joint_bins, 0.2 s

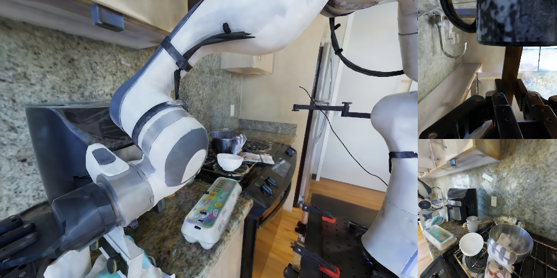R joints 45 31 -7 -113 126 117 -148, 475 593 211, 8 99 -10, -100 9 3, 19. Camera 218 524 385, 53 -81 -26, -84 -55 1

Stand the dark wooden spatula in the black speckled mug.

127 132 128 129 127 127 128 0
